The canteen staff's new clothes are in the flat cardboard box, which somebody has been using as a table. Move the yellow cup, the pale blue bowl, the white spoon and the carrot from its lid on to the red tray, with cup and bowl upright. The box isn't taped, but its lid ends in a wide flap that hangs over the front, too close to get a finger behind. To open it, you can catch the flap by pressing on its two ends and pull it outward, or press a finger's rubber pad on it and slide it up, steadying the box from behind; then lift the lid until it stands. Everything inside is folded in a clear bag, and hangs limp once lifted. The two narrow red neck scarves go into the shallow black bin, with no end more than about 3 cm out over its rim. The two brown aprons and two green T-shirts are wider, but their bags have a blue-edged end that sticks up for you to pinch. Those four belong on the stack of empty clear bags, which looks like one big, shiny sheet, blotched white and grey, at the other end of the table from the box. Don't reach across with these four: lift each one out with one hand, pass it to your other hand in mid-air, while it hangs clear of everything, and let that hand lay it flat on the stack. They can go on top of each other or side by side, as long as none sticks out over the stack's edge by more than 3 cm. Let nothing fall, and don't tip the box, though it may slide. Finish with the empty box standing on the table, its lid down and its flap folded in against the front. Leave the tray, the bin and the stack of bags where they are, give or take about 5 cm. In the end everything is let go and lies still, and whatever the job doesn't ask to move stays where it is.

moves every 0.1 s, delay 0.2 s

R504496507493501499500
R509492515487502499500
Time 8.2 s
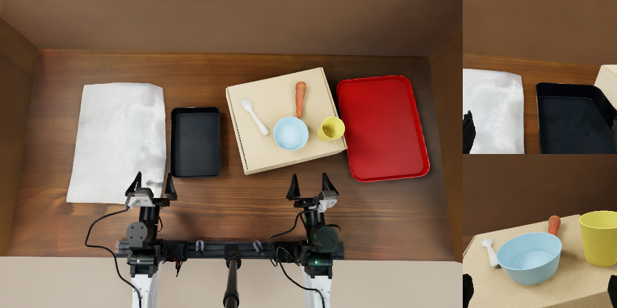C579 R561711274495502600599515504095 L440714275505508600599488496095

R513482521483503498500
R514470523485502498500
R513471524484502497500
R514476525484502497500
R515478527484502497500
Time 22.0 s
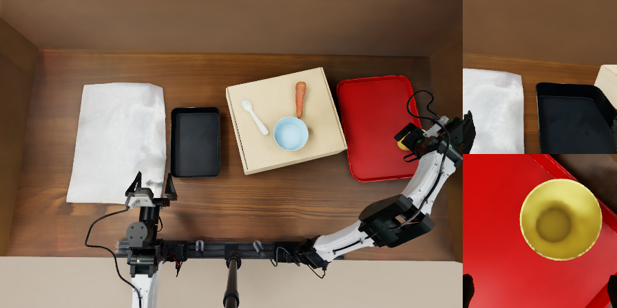C579 R654728303529590533574501433094 L440714276505508600599488496095

R451467504504484500460
R450470503504484500460
R449473503504484500467
R449474502504484501485
R449476502504484501493
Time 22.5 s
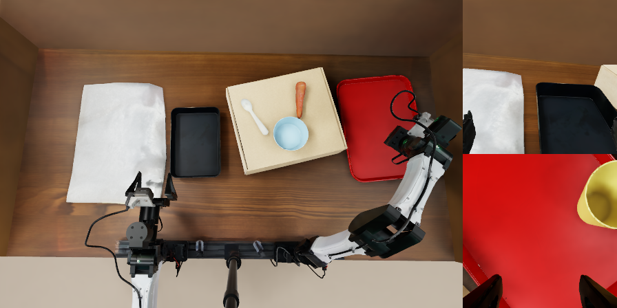C579 R639723303521590537583503445055 L440714276505508600599488496095

R449478502504484501500
R448479501504484501500
R448480501504484501500
R448481500504484501500
R449481499504485502500
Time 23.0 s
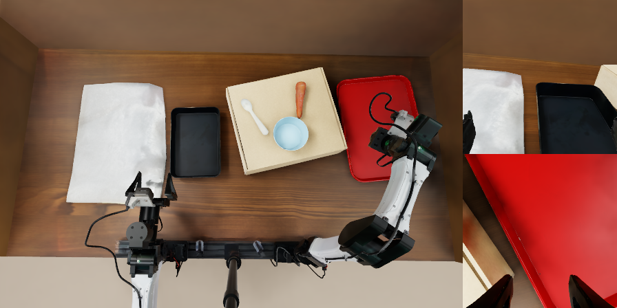C579 R620719304511591541592506462040 L440714276505508600599488496095

R449482499504485502500
R449482499504485502500
R448483498504485502500
R448483497504485502500
R449483497504485502500
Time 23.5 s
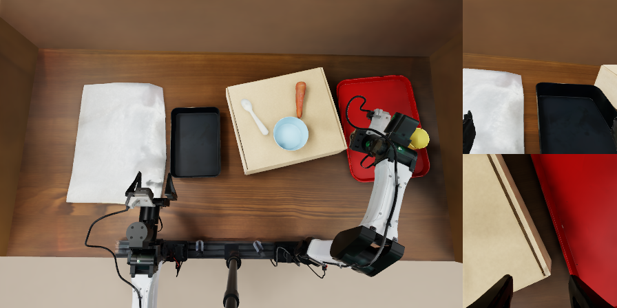C579 R602717305501590543597509478040 L440714276505508600599488496095

R449484497504485502500
R464485497504489502500
R467486496503490502500
R468486495503491502500
R465486495503490502500
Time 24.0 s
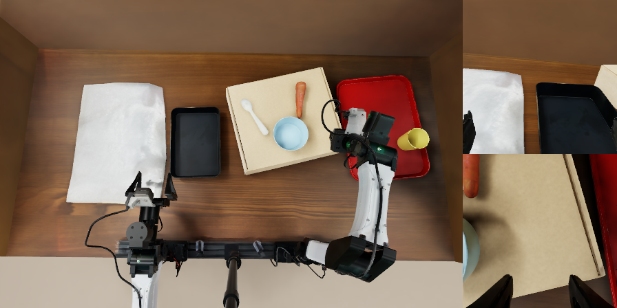C579 R586716305493590543599511494040 L440714276505508600599488496095

R473485496503492502500
R477486496503493502500
R479486496504494501500
R478486496504493501500
R479486496504494502500
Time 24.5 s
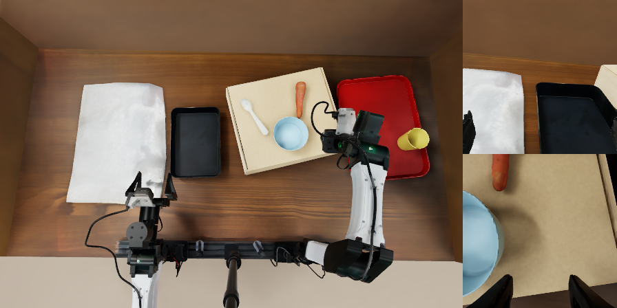C579 R578716305488590542599512501040 L440714276505508600599488496095

R481486497504494502500
R482487497503495502500
R482486497503495501500
R482486496503495501500
R485486496504496501500
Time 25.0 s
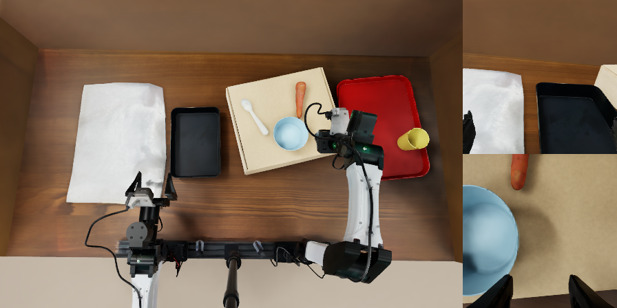C579 R574715305486590542599513505040 L440714276505508600599488496095

R489486496504497501500
R491486496504497501500
R491487497503497501500
R491487497503497501500
R491487497503497501500
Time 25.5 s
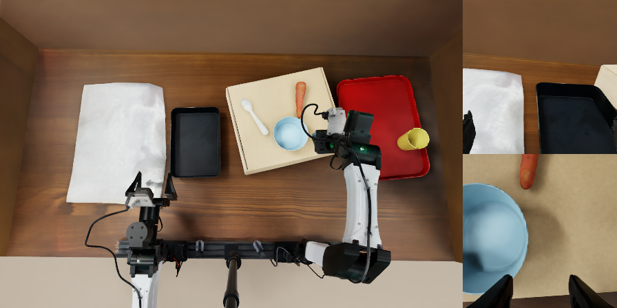C579 R572715305485590541599513508040 L440714276505508600599488496095

R493488498503498501500
R495491499503499501500
R498496500
hold
hold
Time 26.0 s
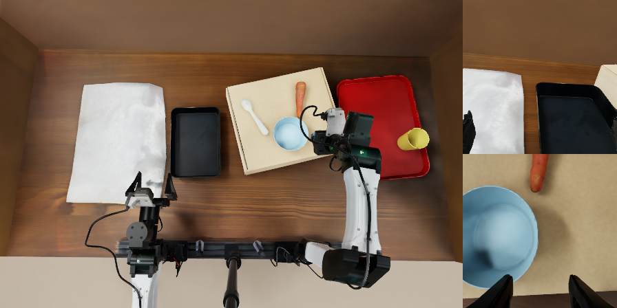C579 R570712304483588544599514510040 L440714276505508600599488496095

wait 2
R497511506
R494520512500499500500
R492530514
R492538515496501500500
R494542513494502501500
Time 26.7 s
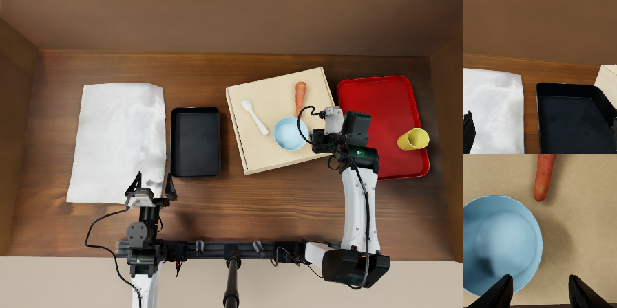C579 R568713307483586547598513513040 L440714276505508600599488496095

R496539510494502500500
R499533508495503500500
R500525505495503500500
R501523504495503500500
R501523505496503499500
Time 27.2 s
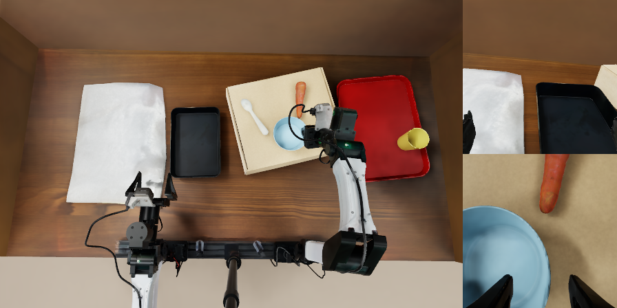C579 R565723312481586546598514515040 L440714276505508600599488496095

R501523505496503499500
R501524503495503499500
R502524502495503499500
R502523503496503499500
R502523503496503499500
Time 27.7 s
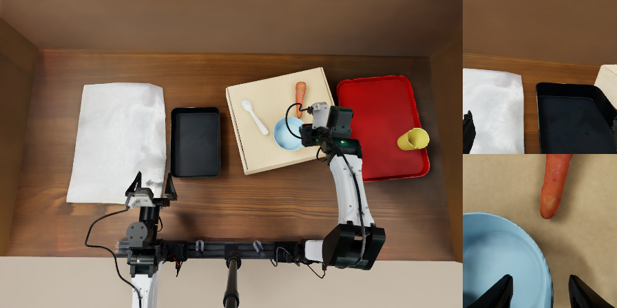C579 R564726314481587546598514514040 L440714276505508600599488496095

R502521501495503499500
R503518499495503499500
R504516499496503499500
R504515499496503499500
R504515499496503499500
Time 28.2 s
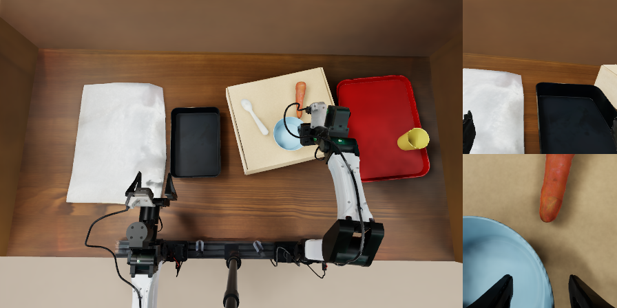C579 R563728316481587546598514514040 L440714276505508600599488496095

R504514500496503499500
R503512499497502499500
R502508499
R501503500
hold
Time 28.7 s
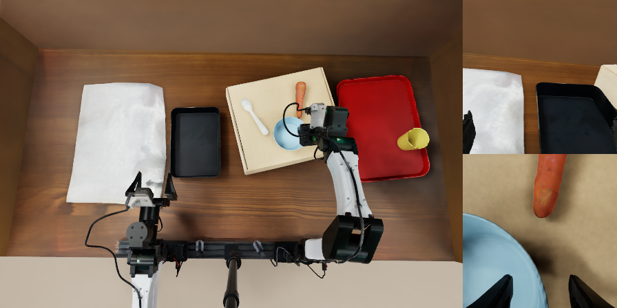C579 R564732315482588544598514512040 L440714276505508600599488496095

hold
hold
R500499501500500500460
R500499501500500500460
R500499501500500500485
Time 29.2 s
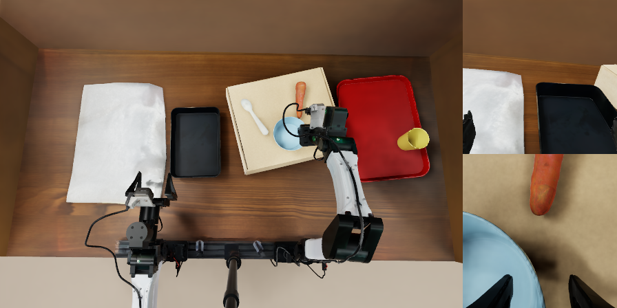C579 R564732315483588543598513511028 L440714276505508600599488496095

R501500500500500500495
R501500500500500500495
R501500500500500500495
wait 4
R503486501
R505472502
R508459505
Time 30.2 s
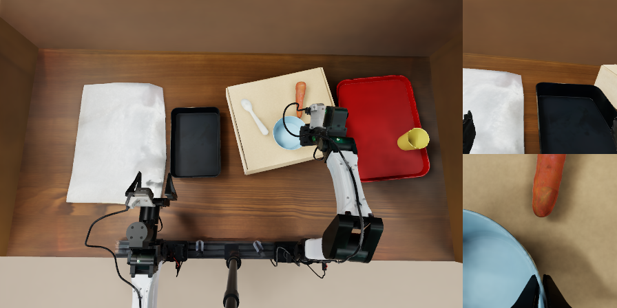C579 R564732315482588543598515511005 L440714276505508600599488496095

R509449512505499499495
R517451514506501500496
R525457515506503500496
R535471516504505500496
R538482516504505500496
